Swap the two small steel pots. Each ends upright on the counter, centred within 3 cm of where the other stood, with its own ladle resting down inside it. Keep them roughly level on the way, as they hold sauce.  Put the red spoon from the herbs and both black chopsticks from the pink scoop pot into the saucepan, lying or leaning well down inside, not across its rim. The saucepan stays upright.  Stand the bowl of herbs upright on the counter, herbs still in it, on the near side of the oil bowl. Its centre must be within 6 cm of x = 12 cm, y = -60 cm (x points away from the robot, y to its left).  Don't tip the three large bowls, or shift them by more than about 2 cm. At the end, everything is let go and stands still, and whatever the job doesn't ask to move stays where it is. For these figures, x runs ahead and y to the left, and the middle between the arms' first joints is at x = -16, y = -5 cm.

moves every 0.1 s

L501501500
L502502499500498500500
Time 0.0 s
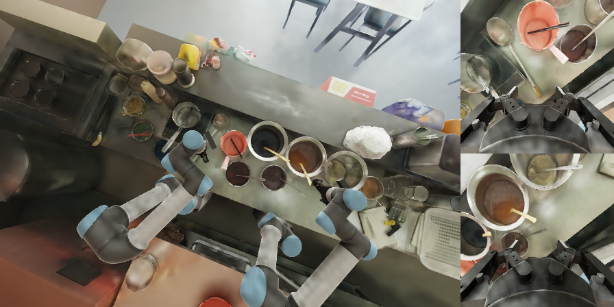C582 R616737230501600501546500411085 L460741284497600497546499411085

L505504498500496500500
L508508496500493500500
L512512494501491500500
L515516492501488500500
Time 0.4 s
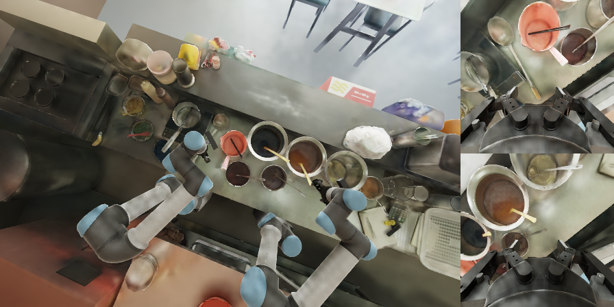C582 R616737230501600501546500411085 L462742284498600498550499413085

L519519491501485500500
L521522489501483500500
L524525487501480500500
L526527484501478500500
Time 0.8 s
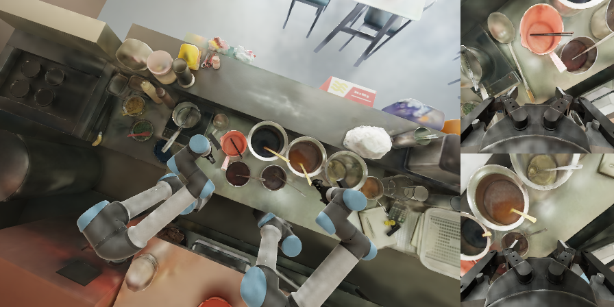C582 R616737230501600501546500411085 L467747282498600498562500421085

L527529482502476500500
L528531479502474500500
L528532477502473499500
L528534475501472499500
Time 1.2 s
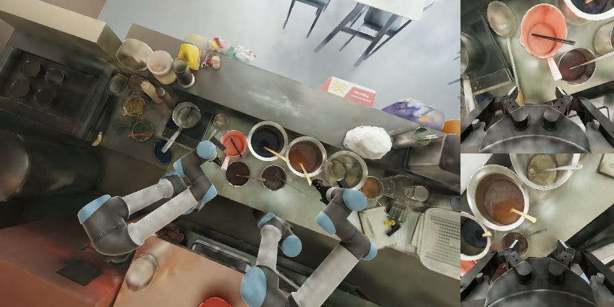C582 R616737230501600501546500411085 L474754277499600500577501436085

L528535474501471499500
L527536472501470499500
L526536471501469499500
L525536469501469499500
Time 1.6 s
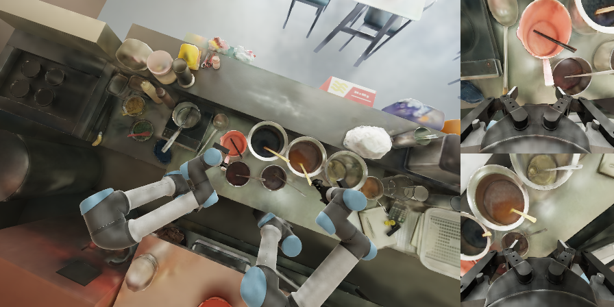C582 R616737230501600501546500411085 L481762271500600500590500457085

L523536468501469498500
L521536468501469498500
L519535468500470498500
L517534468500470498500
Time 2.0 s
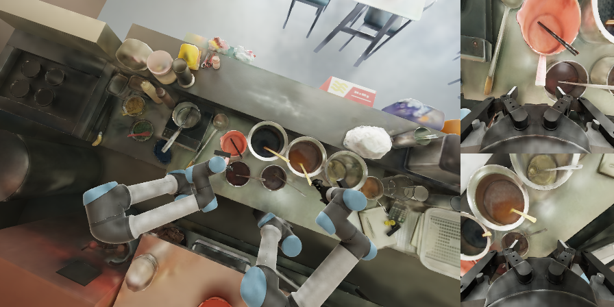C582 R616737230501600501546500411085 L487770264502600501598499481085

L514533468500471498500
L512532469500472498500
L510530470499474498500
L508528472499475498500
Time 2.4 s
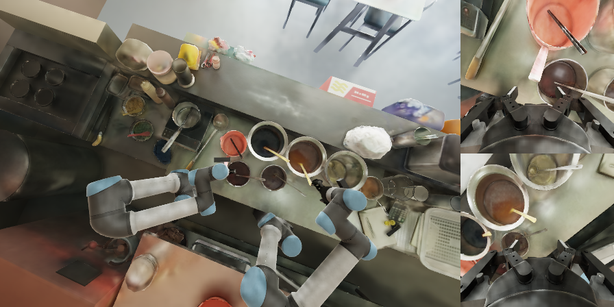C582 R616737230501600501546500411085 L490777256503600502600496505085

L507526474499477499500
L505524476499479499500
L504522479499481499500
L502519481499484499500
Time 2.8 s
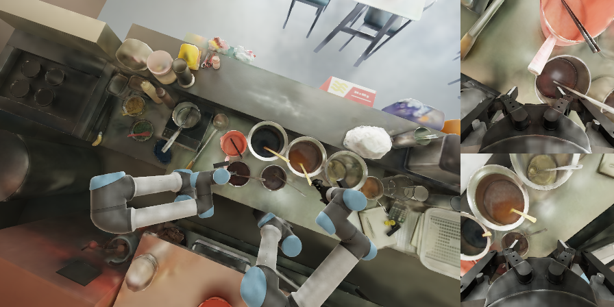C582 R616737230501600501546500411085 L492782251505600502597495523085

L501516484499486499500
L500513487499489500500
L500510491500492500500
L499507494500495500500
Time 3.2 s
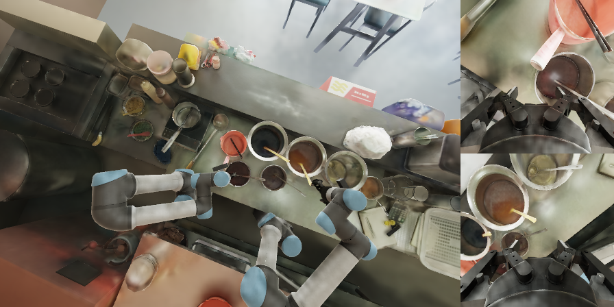C582 R616737230501600501546500411085 L493785247505600502594495533085

L499505497
L498504498
L498503499
L498503499
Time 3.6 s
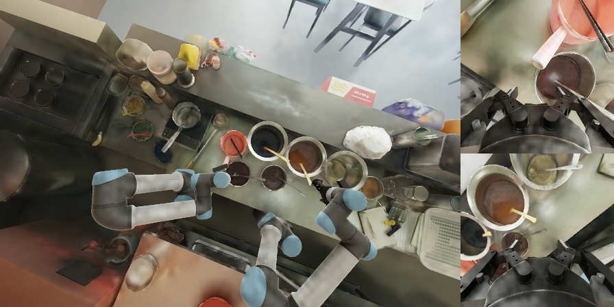C582 R616737230501600501546500411085 L493786247505600502594494534085

L498502500
L498502500
hold
hold
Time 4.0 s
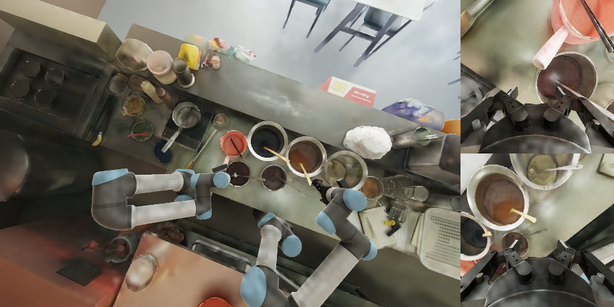C582 R616737230501600501546500411085 L492787247505600502594495535085

hold
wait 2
L501505500500500500460
L501511500500500500460
L501517500500500500460
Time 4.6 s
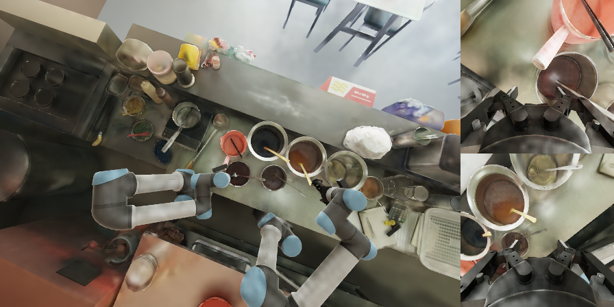C582 R616737230501600501546500411085 L492787247505600502594495534081

L501521500
L500524500500500500463
L500521500500500500478
L500521501500500500491
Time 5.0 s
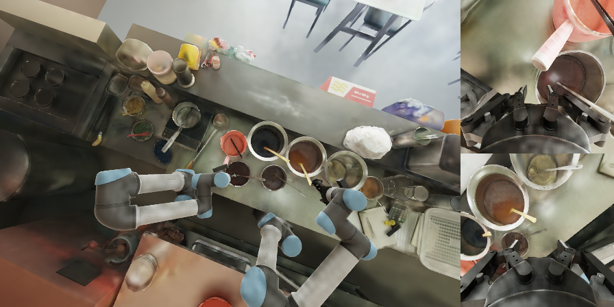C582 R616737230501600501546500411085 L493793247505600502594494534044

L500522501500500501495
L500523501
L500523501
L499520500
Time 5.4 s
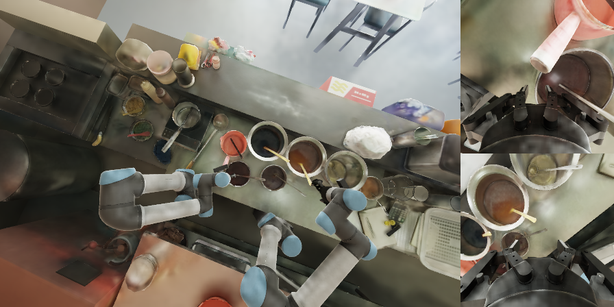C582 R616737230501600501546500411085 L493798247505600502594495534040

L499516500
L499511500500500500460
L499507500500500500460
L500504500500500500460
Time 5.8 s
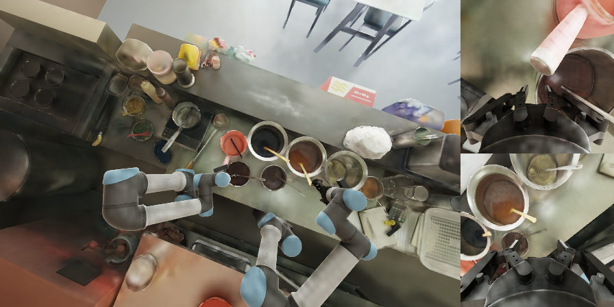C582 R616737230501600501546500411085 L493801247505600502594495534036

L500503500
L500502500500500500469
L500501500500500500482
hold
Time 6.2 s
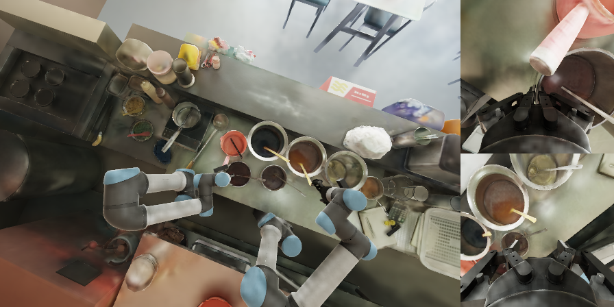C582 R616737230501600501546500411085 L493801247505600502594494534005

L499500500500500500495
L499500500500500500495
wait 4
L503493496
L508487491
L519472480
L530457471
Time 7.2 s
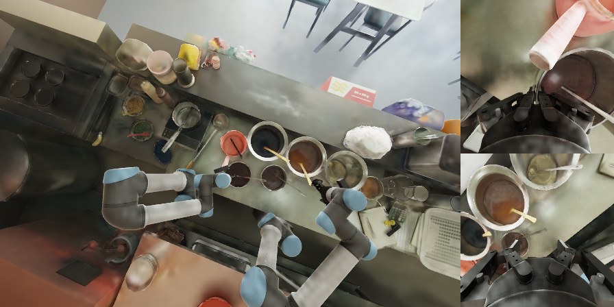C582 R616737230501600501546500411085 L494799245504600502594495534005

L536441473
L538429477
L534419491
L525434497
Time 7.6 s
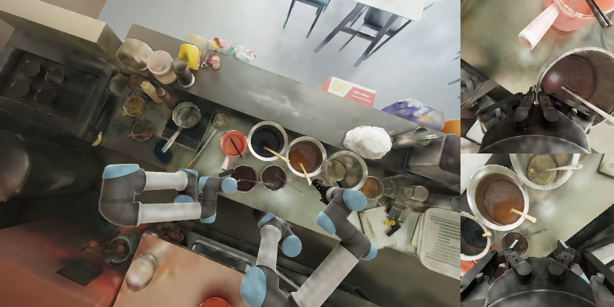C582 R616737230501600501546500411085 L502784240504600502594496534005

L522431508
L516431522
L513428535
L508429550
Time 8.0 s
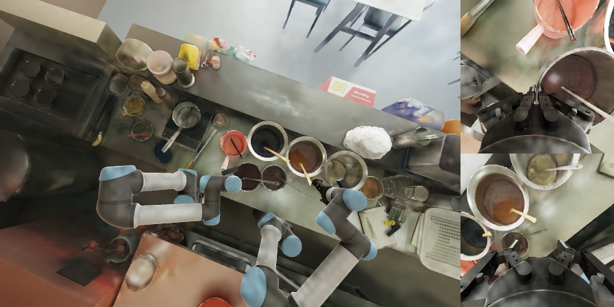C582 R616737230501600501546500411085 L506769244504600502594495534005

L504431561
L501448550
L499451554
L498451557
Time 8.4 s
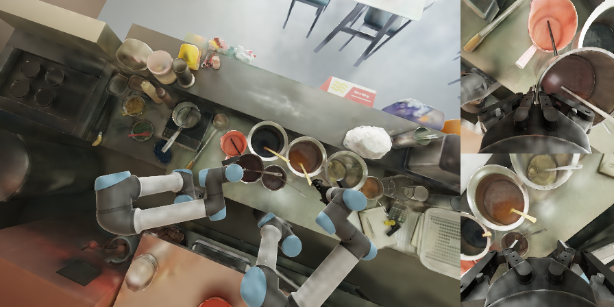C582 R616737230501600501546500411085 L507756257504600502594495534005

L498456552
L498460547
L499471533
L499480521
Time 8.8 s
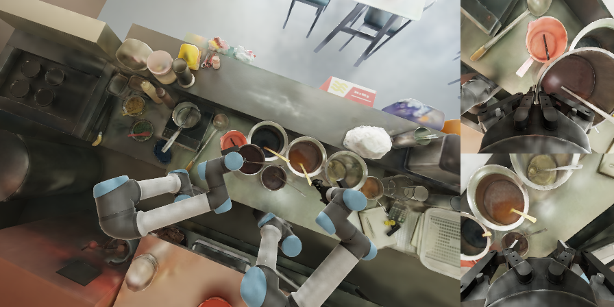C582 R616737230501600501546500411085 L506747268504600502594495534005

L500487512
L501491506
L501494503
L501495502
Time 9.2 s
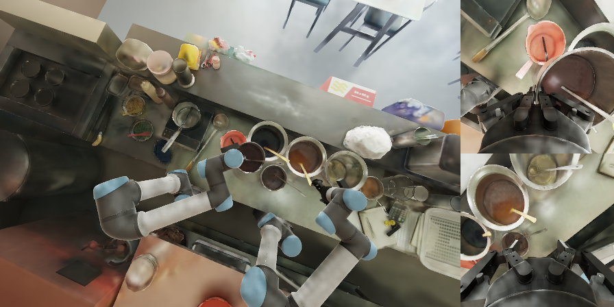C582 R616737230501600501546500411085 L506746270504600502594495534005

L501495501
L500496501
L500498500
hold
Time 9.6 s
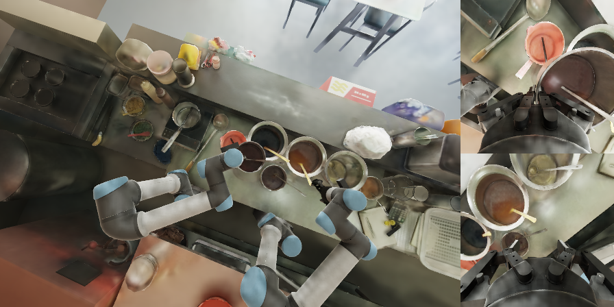C582 R616737230501600501546500411085 L506745270505600502594495534005

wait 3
R497507502
R488526507
R474553512501499501500
R457582515502498502500
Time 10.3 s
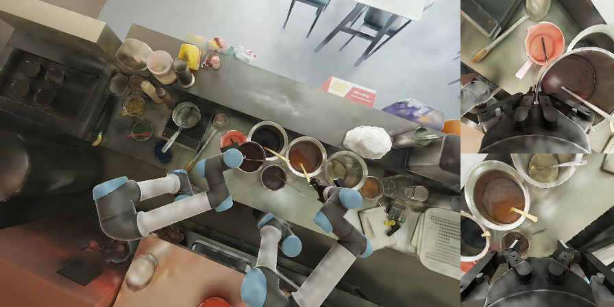C582 R613742232501600501546500411085 L506744270505600502594494534005

R440606512502497502500
R449588508502497502500
R439595500502497502500
R436593491502497503500
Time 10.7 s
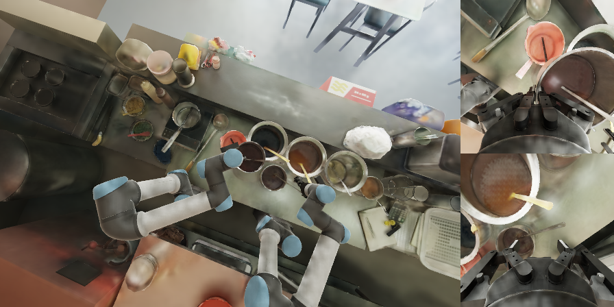C582 R601765234499600502548502412085 L506745270505600502594494534005

R435589484502498503500
R444574482501498502500
R460551485
R476531490
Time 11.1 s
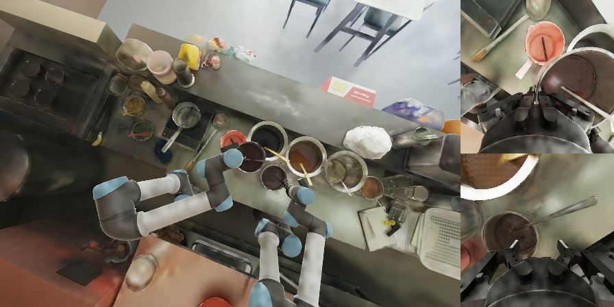C582 R587783230498600503550504413085 L506745270505600502594494534005

R487516495
R494508498
R497504499
R498502500
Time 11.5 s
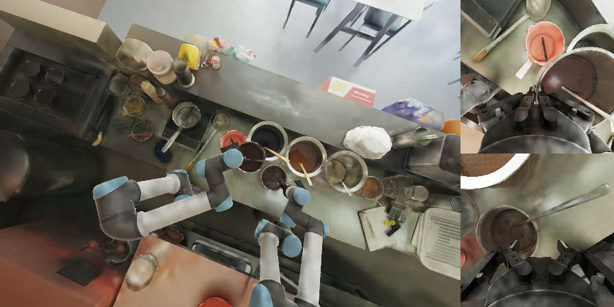C582 R585786229498600503550504413085 L506745270505600502594494534005

hold
hold
hold
hold
hold
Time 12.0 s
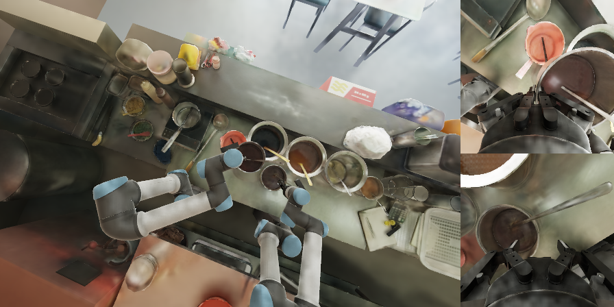C582 R585786229497600503550504414085 L506745270505600502594494534005

R501505500500500500460
R500511501500500500460
R500517501500500500460
R500521501
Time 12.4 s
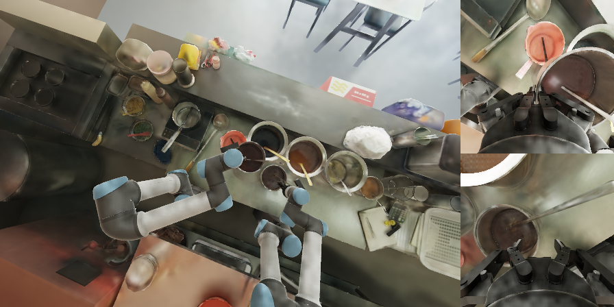C582 R585788230497600503550504414064 L506745270505600502594494534005

R499523500500500500468
R499520500500500500483
R499520500500500500495
R499521500500500500495
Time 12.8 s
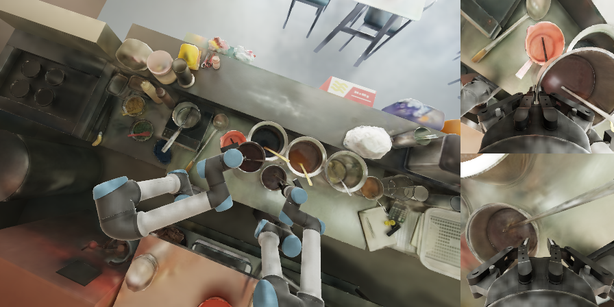C582 R584794230497600503550504414040 L506745270505600502594494534005

R499522500
R499522501
R499519500
R499516500
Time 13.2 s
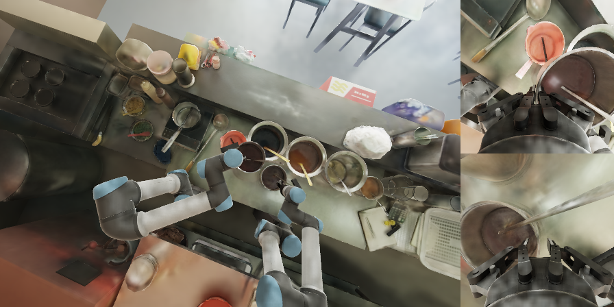C582 R584799230497600503550504414040 L506745270505600502594495534005

R500511500500500500460
R500507500500500500460
R500504500500500500460
R500502500
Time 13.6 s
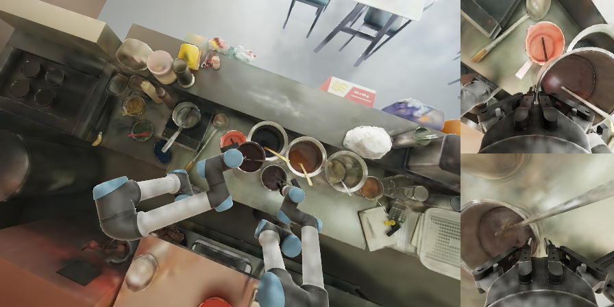C582 R584801230497600503550504414019 L506745270505600502594495534005

R500501500500500500473
R500500500500500500488
R500500500500500500495
R500500500500500500495
R500500500500500500495
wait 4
R496497497
R492494495
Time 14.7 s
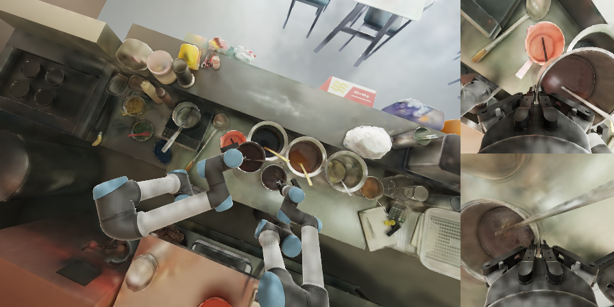C582 R584801230497600504550504414005 L506745270505600502594495534005

R481487489
R473480484
R472479484
R474479485
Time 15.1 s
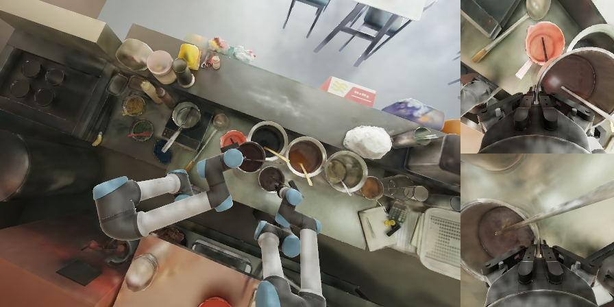C582 R579797227497600503550504414005 L506745270505600502594495534005

R482484489
R489489494
R495492498
R498494500
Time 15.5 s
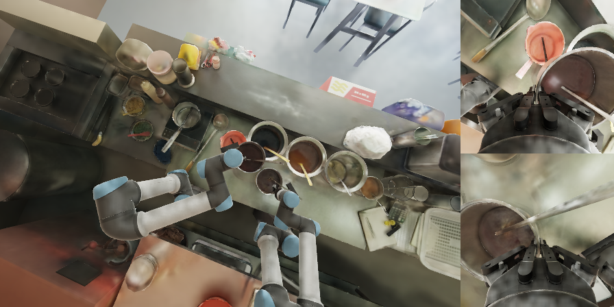C582 R575795224497600503550504414005 L506745270505600502594495534005

R500495502
R501495502
R501496503
R501497502
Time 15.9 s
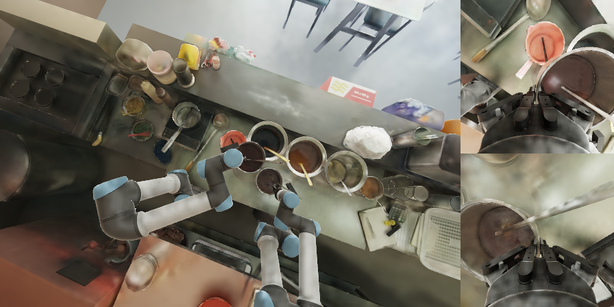C582 R575794224497600503550504414005 L506745270505600502594495534005

R501498502
hold
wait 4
R498501500
R493500502500502500495
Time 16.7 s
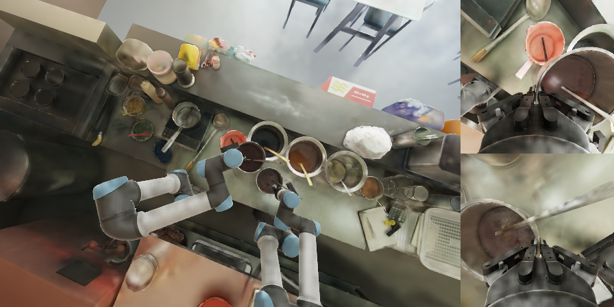C582 R575794225497600504550504414005 L506745270505600502594495534005

R485499505500504500495
R475498509500506500495
R464497512500509500495
R453497514500511500495
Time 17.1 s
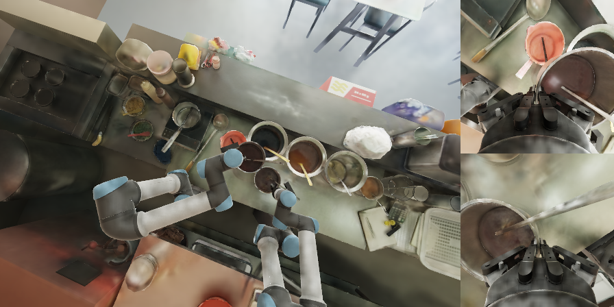C582 R570794226498600504546504411005 L506745270505600502594495534005

R443497514500512500495
R434497513500514500495
R427498510500514500495
R422500506500515500495
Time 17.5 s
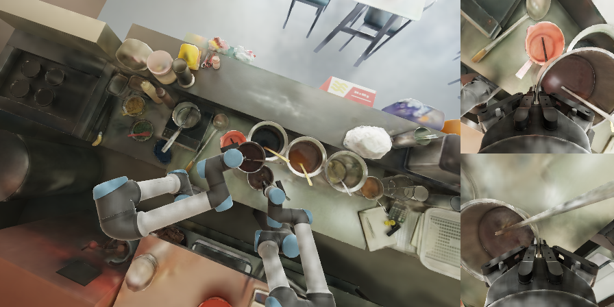C582 R555793230498600504536504407005 L506745270505600502594495534005

R420501502500515500495
R421503498500514500495
R425504494500513500495
R432504491501511500495
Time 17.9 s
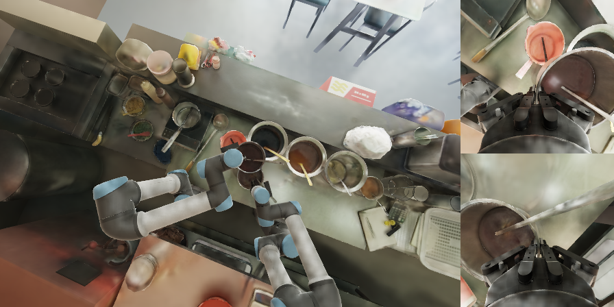C582 R536793229498600504525504403005 L506745270505600502594495534005

R443504490501510500495
R457503492501507500495
R472502494501505500495
R484501497
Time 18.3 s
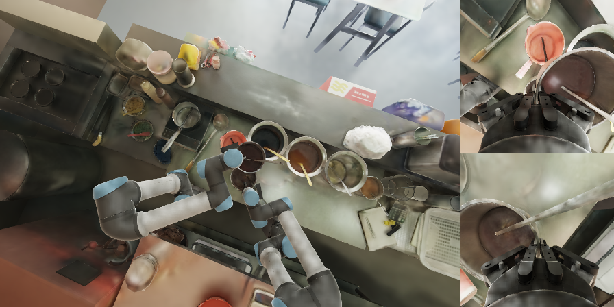C582 R525794227499600504518505402005 L506745270505600502594495534005

R492501499
R496501500
hold
hold
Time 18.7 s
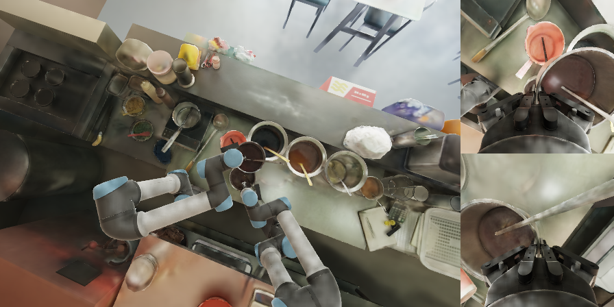C582 R524794227499600505517505402005 L506745270505600502594495534005

hold
R497504504
R494507507
R491511509
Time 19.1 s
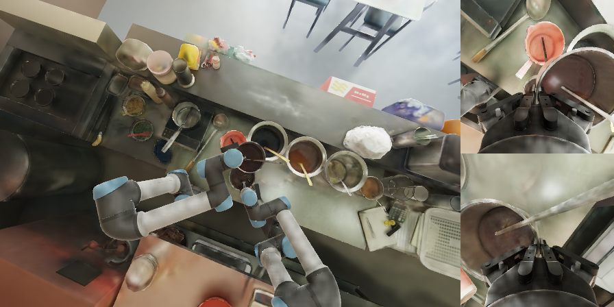C582 R523795228499600505517505402005 L506745270505600502594495534005

R492510508
R491511509
R490513509
R491512509
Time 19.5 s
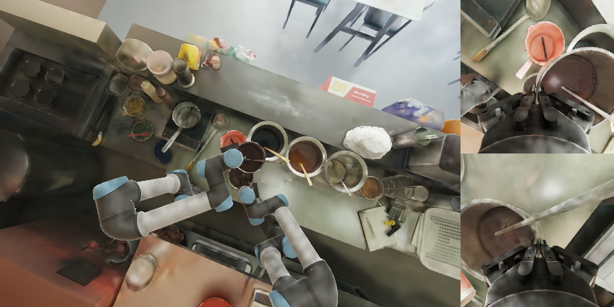C582 R520798230499600505517505402005 L506745270505600502594495534005

R493512507
R495510505
R497507503499500500523
R499505501499500500523
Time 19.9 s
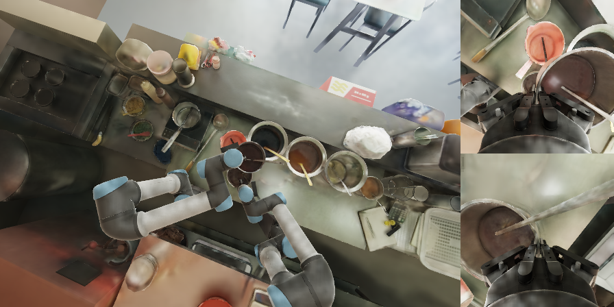C582 R519800231499600505517505402005 L506745270505600502594495534005

R499503500499500500523
R500501500500500500523
R500501499500500500513
hold
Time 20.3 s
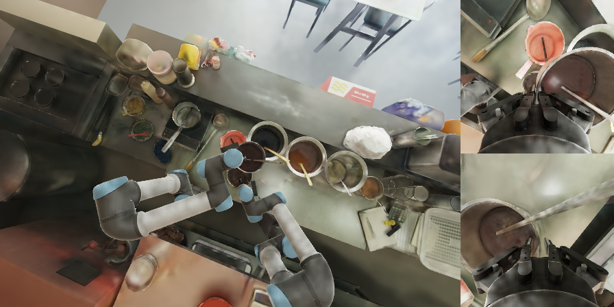C582 R519800232499600505517505402028 L506745270505600502594495534005

R501501498
R501501498
R501501498
R501501498
R501501498
hold
R500488499
R500475500
R504456495
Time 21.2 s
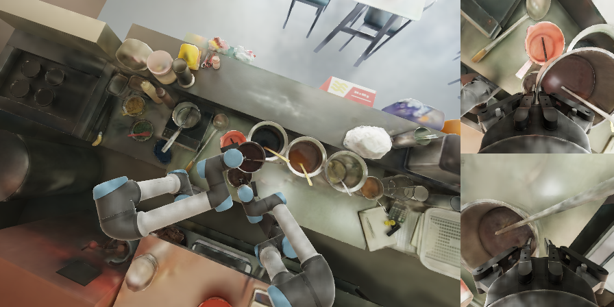C582 R519799231499600504517504402028 L506745270505600502594495534005

R508439491
R521433483500496500506
R532431475500493500506
R546436471500486500506
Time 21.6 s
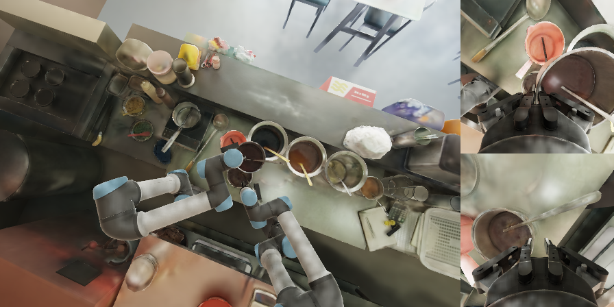C582 R523784227499600504520504402030 L506745270505600502594495534005

R556441470500480500506
R563445469500475500500
R567449469500471500500
R568450468499470500500
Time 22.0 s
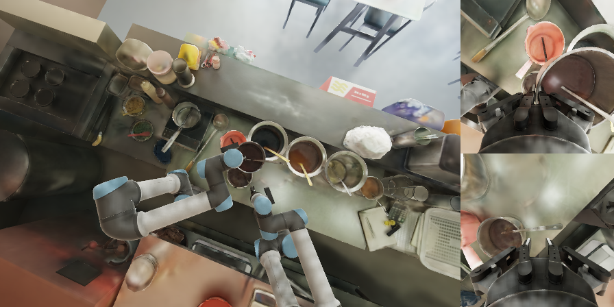C582 R538771220499600503538503408034 L506745270505600502594495534005

R569451468499469499500
R569451468499469499500
R569451468499469499500
R562455472500472500500
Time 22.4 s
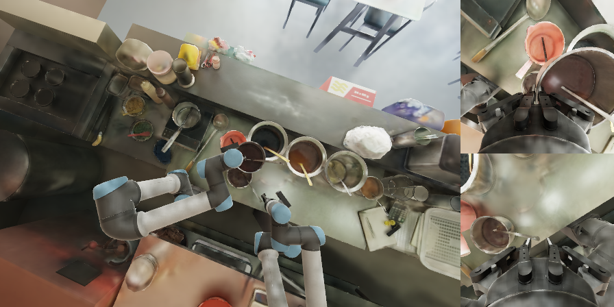C582 R555759212499600501561502421034 L506745270505600502594495534005

R554460475500475500500
R538471482500483500500
R524480489501489500500
R513488494501494500500
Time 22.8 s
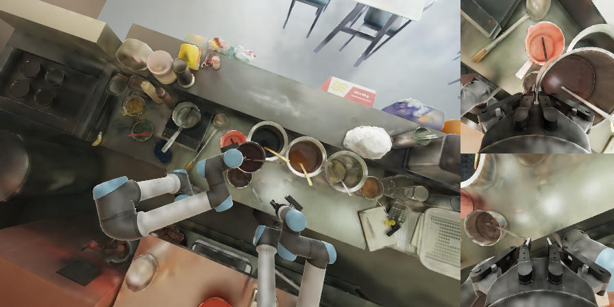C582 R565752207499600500573501432034 L506745270505600502594495534005

R506492498501497500500
R503495500
R501496501
R501497501
